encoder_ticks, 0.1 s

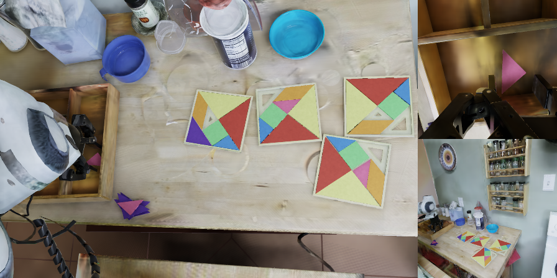R joints 55 7 -17 -149 3 156 127, 350 263 35, -1 -2 -100, 100 -6 0, 48. Camera 144 -205 856, 28 24 -93, 7 -97 -23
2669,2130,1855,358,2083,3817,3498,48

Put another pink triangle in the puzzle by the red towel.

2663,2158,1868,362,2116,3851,3467,48
